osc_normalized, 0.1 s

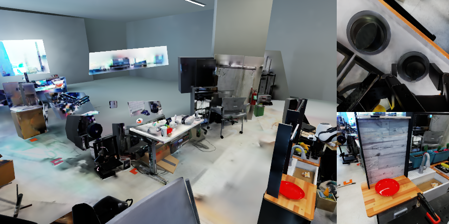R 538 -458 28, 0 0 -100, -66 76 0, 50. Camera 553 1550 992, 65 -69 -33, -73 -69 0

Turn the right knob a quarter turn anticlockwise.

[-0.003, -0.003, 0.066, 0.000, 0.000, 0.000, -0.15]
